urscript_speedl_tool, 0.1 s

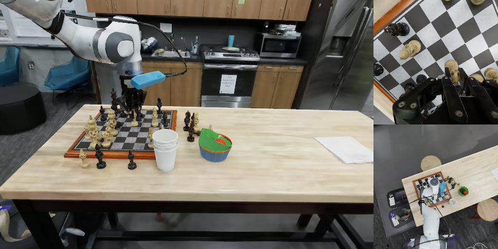R -196 375 728, -1 100 0, -57 0 -82, 21. Camera 467, 2 49 87, 100 -3 0

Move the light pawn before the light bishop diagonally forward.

speedl(in_tool([-0.007, 0.001, 0.033, 0.00, 0.00, -0.03]), a=5)
rq_move(255)
